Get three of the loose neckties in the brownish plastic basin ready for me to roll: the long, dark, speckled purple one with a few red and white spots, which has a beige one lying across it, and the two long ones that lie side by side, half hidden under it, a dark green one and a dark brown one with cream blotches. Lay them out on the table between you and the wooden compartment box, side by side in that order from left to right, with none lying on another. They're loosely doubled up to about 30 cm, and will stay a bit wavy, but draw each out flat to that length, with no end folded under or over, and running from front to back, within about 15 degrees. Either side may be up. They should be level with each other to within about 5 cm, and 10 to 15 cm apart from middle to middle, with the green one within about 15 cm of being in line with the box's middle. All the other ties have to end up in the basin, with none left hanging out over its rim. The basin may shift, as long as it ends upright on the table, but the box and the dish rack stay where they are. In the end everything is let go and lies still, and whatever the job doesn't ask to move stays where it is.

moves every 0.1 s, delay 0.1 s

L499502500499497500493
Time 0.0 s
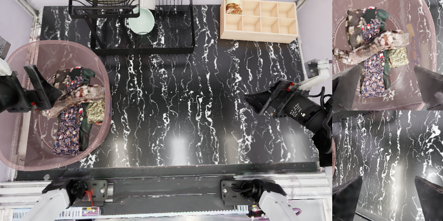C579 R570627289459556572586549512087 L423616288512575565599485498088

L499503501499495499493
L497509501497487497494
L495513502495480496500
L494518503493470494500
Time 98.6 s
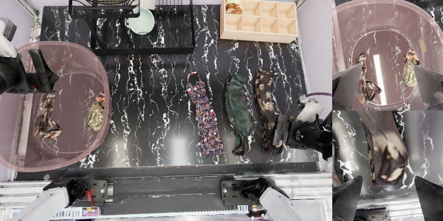C579 R610659261508594533599496487086 L419616300505572569600500492087

R504444512508505504500
R502457509506505504500
R501466508505504505500
R500477506504504505500
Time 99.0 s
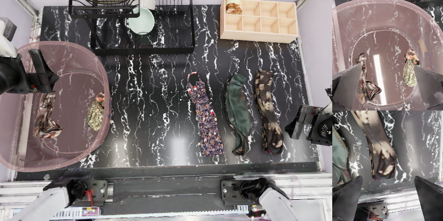C579 R613641265510590542599496484086 L419616300505572569600500492087

R500484505503503504500
R499490504502503504500
R498493504502502503500
R499495504502502503500
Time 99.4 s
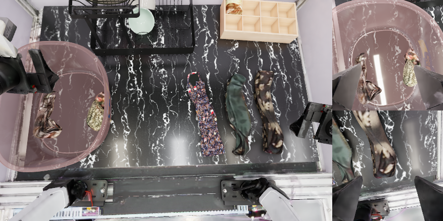C579 R613637266509590543599498483087 L419616300505572569600500492087

R500496504502502502500
R500495504502503502500
R500495504502503502500
R500496504502502501500
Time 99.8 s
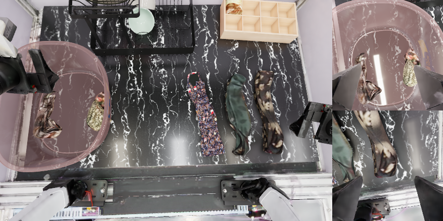C579 R613637266508590543598499483087 L419616300505572569600500492087

R500497503
R500499502
hold
hold
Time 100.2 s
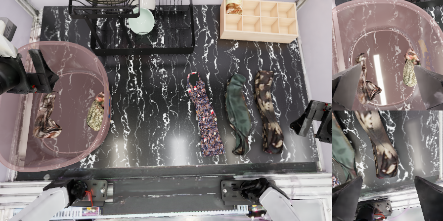C579 R613636267508589544598500481087 L419616300505572569600500492087

hold
hold
hold
hold
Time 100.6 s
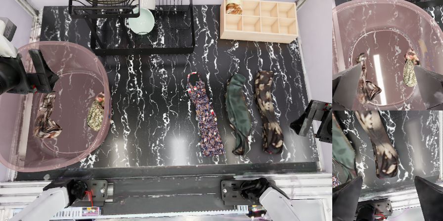C579 R613636267508589544598501481087 L419616300505572569600500492087

hold
hold
hold
hold
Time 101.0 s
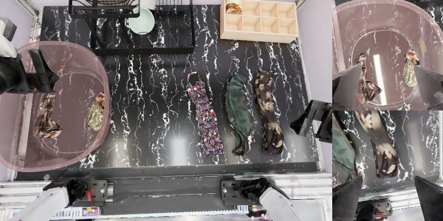C579 R613636267508589544598501481087 L419616300505572569600500492087

hold
hold
hold
hold
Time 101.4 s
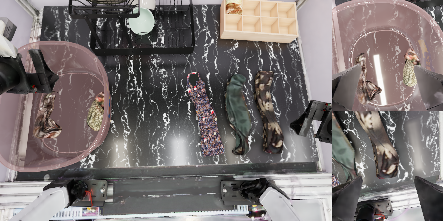C579 R613636267508589544598501481087 L419616300505572569600500492087

done
